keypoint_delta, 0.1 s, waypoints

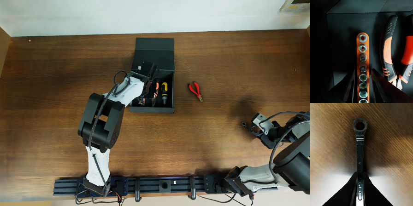R 445 899 181, -18 97 17, 71 1 70, 10. L -64 894 380, -2 97 24, 100 3 -4, 29. Camera 914, -1 94 35, 100 1 0

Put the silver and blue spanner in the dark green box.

R500500500506500507492500493 L500500499506500502497500501
